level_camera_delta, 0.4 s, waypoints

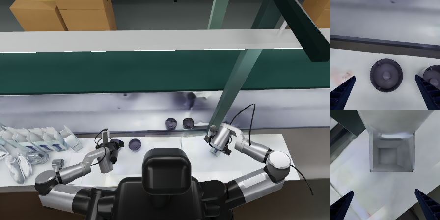R 333 1131 453, 18 95 25, 81 0 -59, 103. L -331 1187 506, -13 71 69, 98 0 18, 103. Camera 1321, 1 84 54, 100 -2 0

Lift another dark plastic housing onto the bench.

R448508495507478496501 L500500500500500500501
